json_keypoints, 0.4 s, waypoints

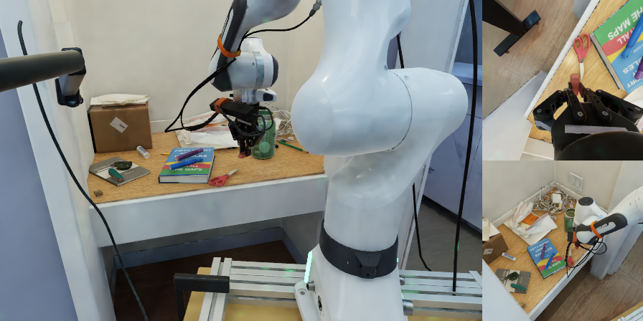R 538 231 87, 1 3 -100, 56 83 3, 21. Camera -465 144 482, 92 9 -39, 10 -99 0
{"arm": {"points": [536.7, 228.2, 206.7, 526.8, 214.4, 86.1, 549.8, 248.1, 87.3]}}

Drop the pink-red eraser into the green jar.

{"arm": {"points": [577.1, 214.8, 270.5, 576.5, 204.6, 150.5, 578.1, 224.6, 150.5]}}
